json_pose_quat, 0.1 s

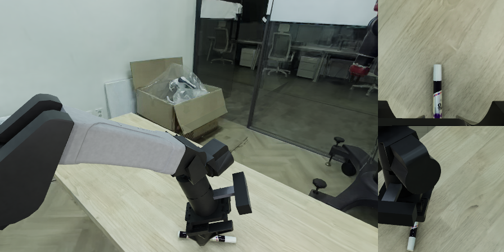R 536 -134 31, 29 -29 -91, -82 -57 -9, 48. Camera 218 -334 502, 70 56 -44, 64 -77 4
{"arm": {"position": [0.536, -0.134, 0.031], "rotation": [0.058, 0.863, -0.460, 0.202], "gripper": 0.048}}

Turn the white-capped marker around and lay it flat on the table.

{"arm": {"position": [0.548, -0.138, 0.028], "rotation": [0.050, 0.861, -0.460, 0.211]}}
